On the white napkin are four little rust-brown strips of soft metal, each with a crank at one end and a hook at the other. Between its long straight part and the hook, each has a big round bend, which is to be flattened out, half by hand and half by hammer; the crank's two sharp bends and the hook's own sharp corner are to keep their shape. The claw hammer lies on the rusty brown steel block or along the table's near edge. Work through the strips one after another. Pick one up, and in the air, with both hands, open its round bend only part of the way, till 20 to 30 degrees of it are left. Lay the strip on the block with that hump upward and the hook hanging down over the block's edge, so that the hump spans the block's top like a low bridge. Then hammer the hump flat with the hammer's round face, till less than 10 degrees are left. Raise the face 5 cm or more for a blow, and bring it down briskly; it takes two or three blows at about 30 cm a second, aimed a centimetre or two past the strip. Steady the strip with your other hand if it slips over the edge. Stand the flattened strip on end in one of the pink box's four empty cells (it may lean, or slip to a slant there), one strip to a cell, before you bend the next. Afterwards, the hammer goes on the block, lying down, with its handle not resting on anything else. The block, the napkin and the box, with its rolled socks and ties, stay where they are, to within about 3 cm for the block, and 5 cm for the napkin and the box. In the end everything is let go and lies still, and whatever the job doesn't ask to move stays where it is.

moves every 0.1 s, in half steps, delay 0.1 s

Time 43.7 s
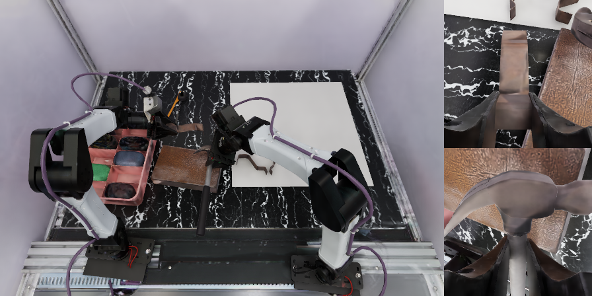C559 R489690349452585521584552483017 L464683380593531518519498402029

R478286482518472640490 L552494411497532500490
R495272468525460641490 L568486385498542499490
R516272449534446630490 L577478377503546497490
R535280431542436619490 L577476377502546494490
R512326435542442591490 L562498401502536494490
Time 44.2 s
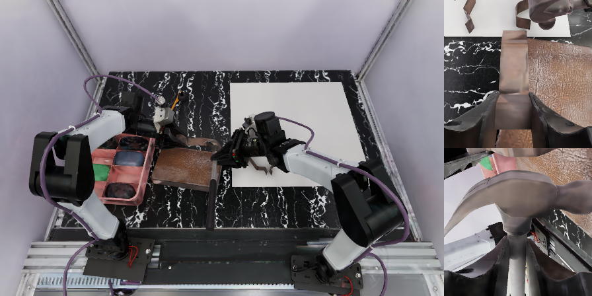C559 R493678347411542517538590477017 L474682365594534499499499400029

R483372442538452567490 L546516427501528493490
R471392453539462547490 L530528450496518492490
R473416460532470531490 L517530470493510492490
R488430467525478523490 L509518489496506492490
R496434476523484519490 L507508495498504490490
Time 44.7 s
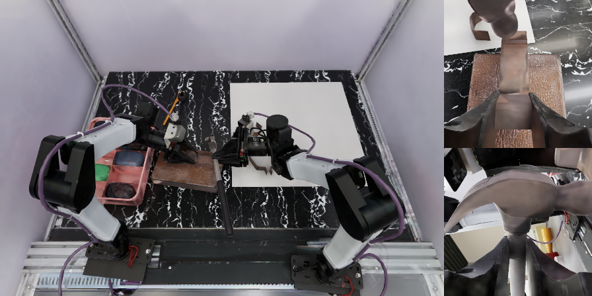C559 R492668343401514505514598488017 L481686352593535486485499401029

R495438481522488518490 L507502498498504490490
R497442482519488515490 L507498498498504490490
R497448485518490512490 L507498498498504490490
R497454487517492511490 L507498495496504492490
R496460492517496508490 L505498497496502492490
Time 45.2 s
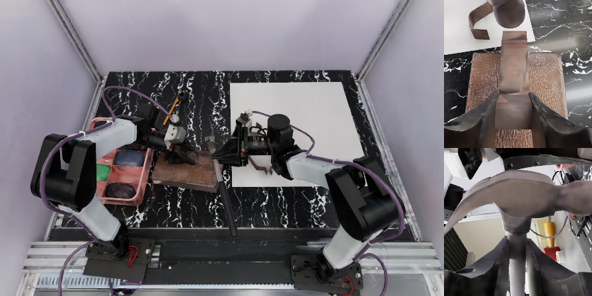C559 R492664340400509500509599492017 L481688352593534485484499401029

R497466497515500507490 L504496498498502493490
R499474502510502503490 L504494498
R499486507506502502490
R498498509
R497504510
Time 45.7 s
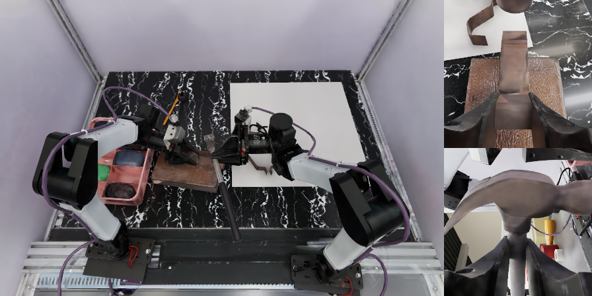C559 R492660339400506499506600499017 L482687352594530484483498401029

R498504512
R497504510
R498506509
R499510507
R499512507
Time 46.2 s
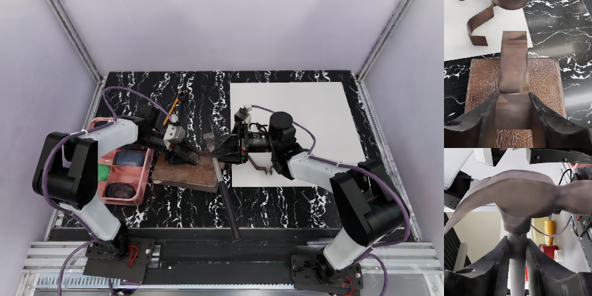C559 R492659339400505499505600500017 L482687352594530484483498401029

R499512507
R501510506
R499508504
hold
hold
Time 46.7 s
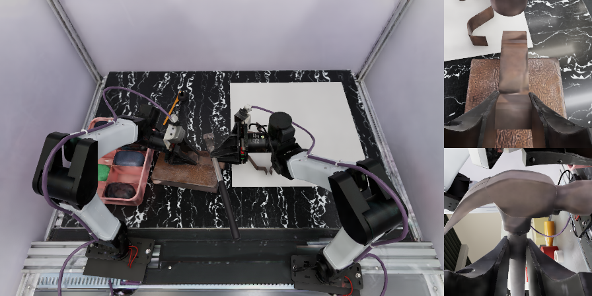C559 R492660340400506499506600499017 L482687352594530484483499401029

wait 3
L500512500
L500524500500498503490
L501538498
L501544498497496503490
L500544503
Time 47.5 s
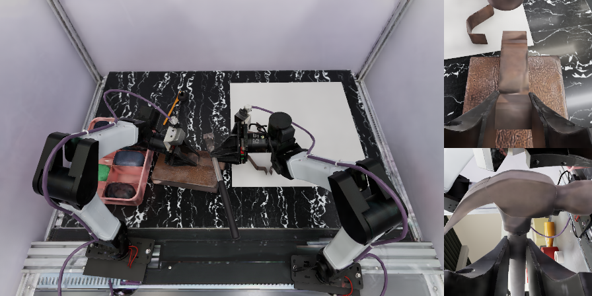C559 R492660340400506500506600498017 L482689352594530484484499401029

L499534504
L498528506
L495524506
L492528504
L492526501
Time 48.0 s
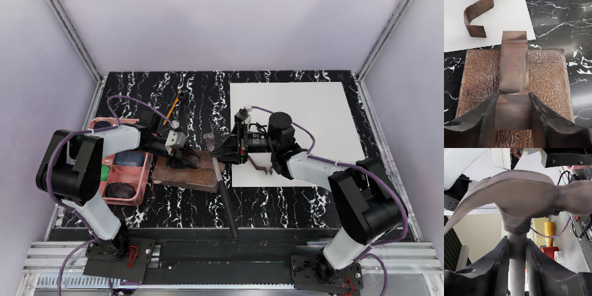C559 R492660340400506500506600498017 L482694352594530485485498401029

L492524501
L487524503
L489520504
L490518502
L493512499
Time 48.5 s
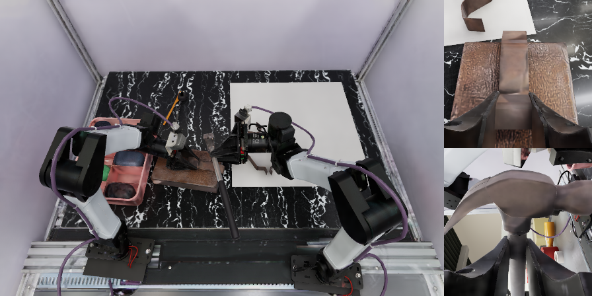C559 R492660340400506500506600498017 L481696352594530485485498401029

L493510499
L493510499
L493510499
L494510498
L495510496
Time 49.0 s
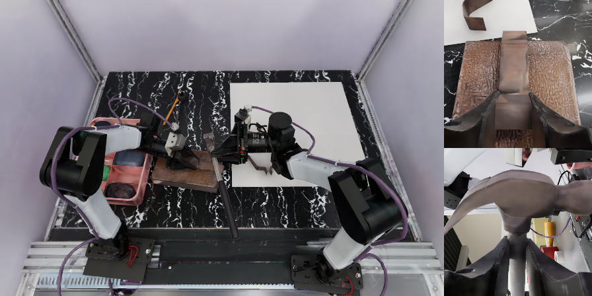C559 R492660340400506500506600498017 L481697352594530485485499401029

L497506497
L498504499
hold
hold
hold
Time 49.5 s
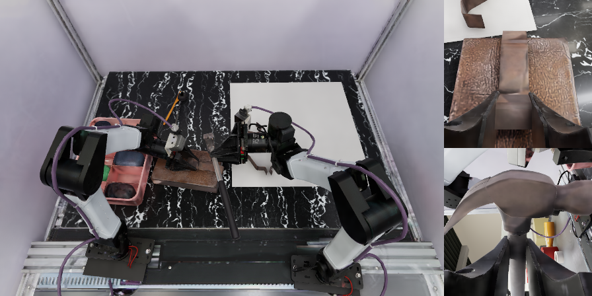C559 R492660340400506500506600498017 L481698352594530485485499401029

hold
hold
hold
R503550500 L500498500500498500514
R506600499 L500498500500498500514
R505596497 L500498500500498500513
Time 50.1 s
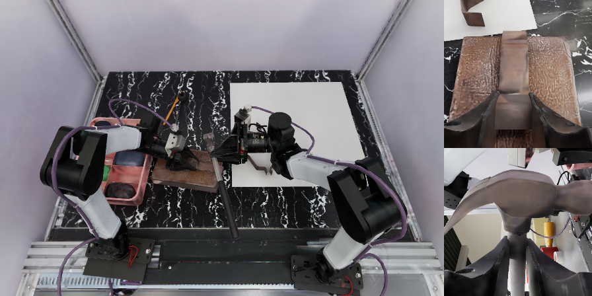C559 R491662341400506500506600499017 L481698352594531485485498401035

R507570488 L500496503
R507514488 L505500504
R505482491513500506490 L509506502
R505484491509500505490 L509504502
R505492491 L507504501
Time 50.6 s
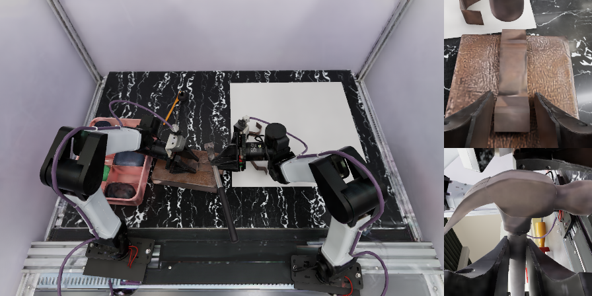C559 R491674340400507500507600497017 L481699352594531486486497401042

R503492493 L503502503
R503494497 L503504500
L503504500
L503504500
R501504498 L503504500
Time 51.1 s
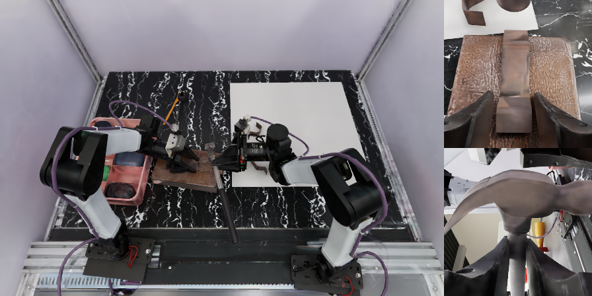C559 R492672340400506500506600500017 L481699352594530487487497401042

R500506500 L503504500
R500506500
R500504500
hold
hold
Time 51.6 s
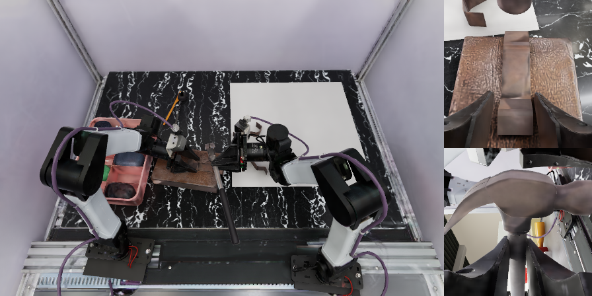C559 R492672339400506500506600499017 L481698352594530487487498401042

L498504499
hold
hold
hold
hold
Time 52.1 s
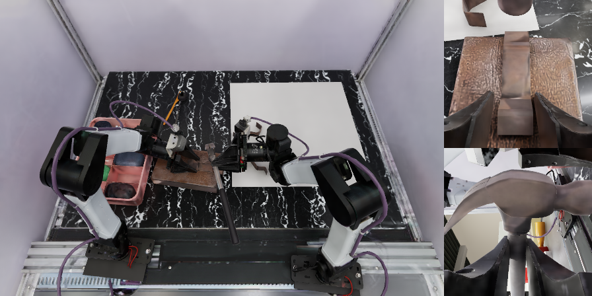C559 R492672339400506500506600498017 L481698352594530487487498401042

hold
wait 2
R497498503 L498500499500500500486
R495494503 L498498499500500500486
R495494503 L500498500502500501489
R495494503 L499498504
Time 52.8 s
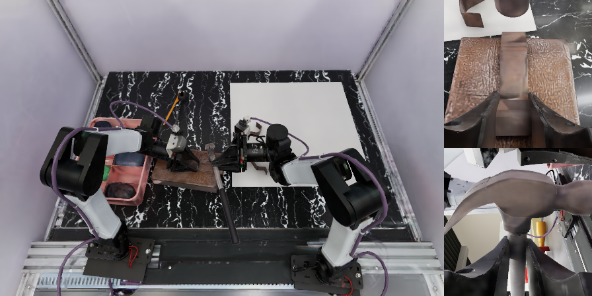C559 R492673339400507500507600497017 L481699352594530486486497401030

R495492503 L491498505
R495492503 L484498507
R496496505 L484498507
R498500506 L487498507
R497572507 L488498508
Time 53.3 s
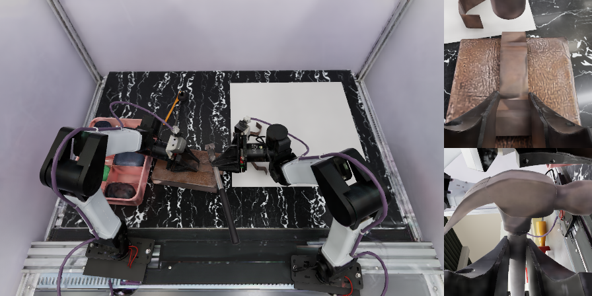C559 R492673339400507500507600496017 L481698351594531485484501401030

R495646509 L488498508494496501500
R495640506 L488498508494496501500
R501600498 L488498508494496501500
R503446493509500502490 L491498508494496501500
R504366495 L494498508496496499500
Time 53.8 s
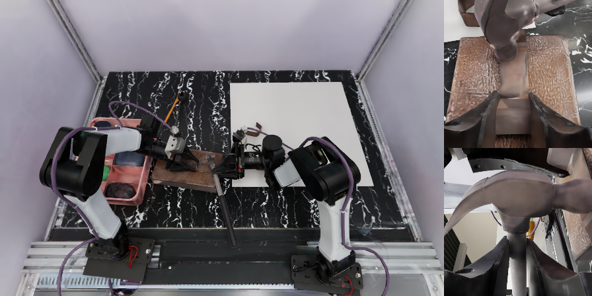C559 R491688341400506498506600498017 L481698351594531485484501401030

R503376493 L497498507
R503412497506502502490 L499498507
R498558506 L501498506
R496684512486502491490 L502498504
R497674507486502491490
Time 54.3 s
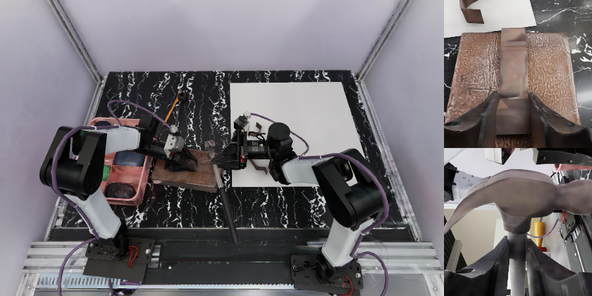C559 R491673340400504499503600503017 L480699352594531486485499401030

R503610497494504495490
R505444494510504503490
R505362494504504501490
R505368494
R501400496507502501490
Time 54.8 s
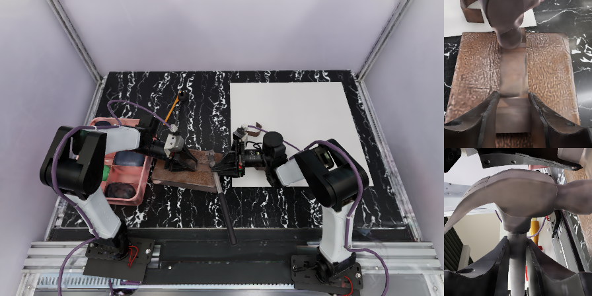C559 R492680340400506499506600497017 L480698352594531486486498401030

R497474503
R497530507485502490490
R498536509486504491490
R498528509494504495490
R497520507
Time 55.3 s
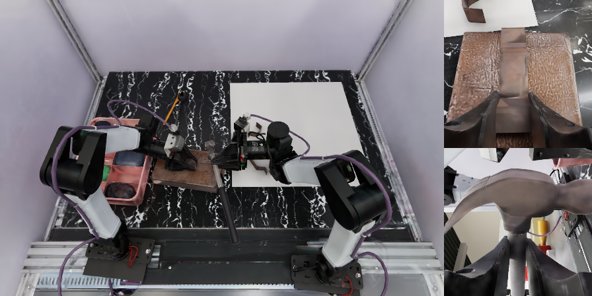C559 R492670339400506499506600498017 L480698352594531486486499401030

R498510506
hold
hold
hold
hold
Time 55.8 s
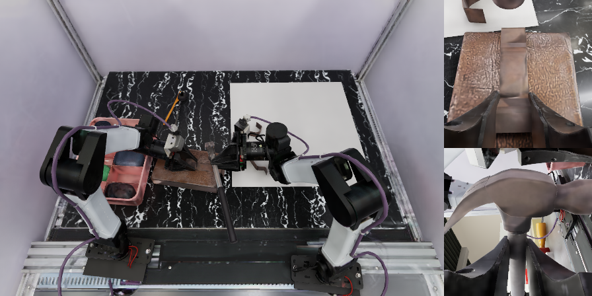C559 R492672340400507500507600497017 L480698352594531486486499401030

R501496498
hold
R501496498
R500496497
R500496497
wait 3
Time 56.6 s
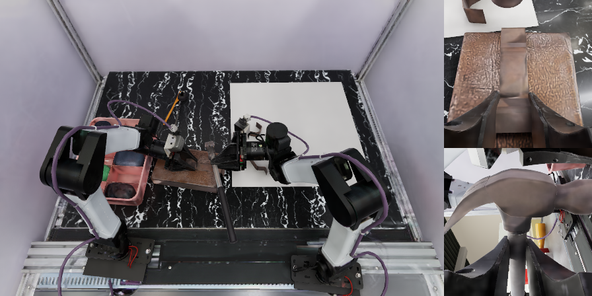C559 R492672340400507500507600498017 L480698352594531486486499401030

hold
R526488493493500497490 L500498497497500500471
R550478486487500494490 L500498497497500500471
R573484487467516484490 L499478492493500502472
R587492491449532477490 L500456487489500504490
